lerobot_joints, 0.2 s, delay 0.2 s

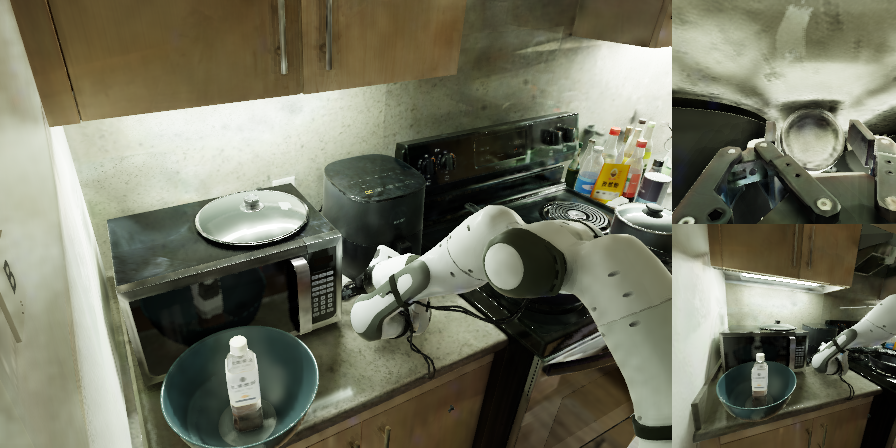R joints -16 56 12 -96 8 200 -16, 818 -107 24, 76 -6 -65, 8 100 0, 65. Camera 45 566 827, 67 -55 -50, -63 -77 0
{"j1.pos": -16.1, "j2.pos": 55.6, "j3.pos": 12.0, "j4.pos": -95.9, "j5.pos": 7.6, "j6.pos": 200.5, "j7.pos": -16.3, "grip.pos": 74}

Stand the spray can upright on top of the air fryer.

{"j1.pos": -16.2, "j2.pos": 55.3, "j3.pos": 11.9, "j4.pos": -96.2, "j5.pos": 7.6, "j6.pos": 201.0, "j7.pos": -16.4, "grip.pos": 74}
